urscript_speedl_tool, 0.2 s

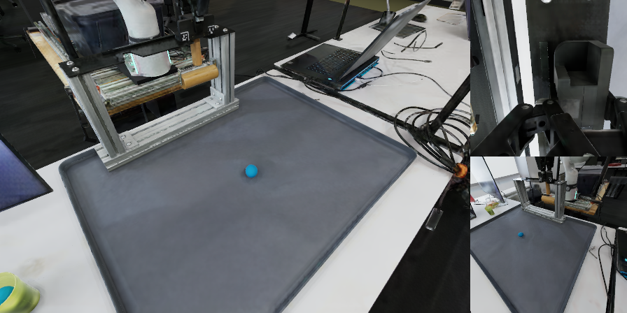R -104 189 648, 0 100 0, 62 0 -78, 44. Camera 487, 1 72 69, 100 -1 0

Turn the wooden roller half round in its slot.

speedl(in_tool([0.000, 0.000, 0.000, 0.00, 0.00, 0.00]), a=5)
rq_move(226)
